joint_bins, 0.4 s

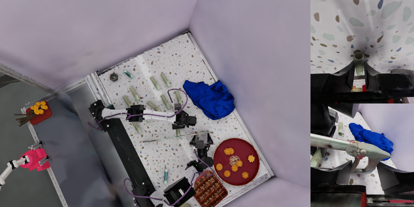R joints 3 119 56 55 -56 -31, 481 -147 100, 51 86 -9, 81 -44 40, 73. L joints -38 149 136 -77 -1 -103, 383 -34 18, 2 1 -100, 91 -42 1, 25. Camera 219 -13 1434, 9 13 -99, 84 -54 0

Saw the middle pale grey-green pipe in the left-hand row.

118 154 176 106 119 124 87 128 129 129 127 128 128 0
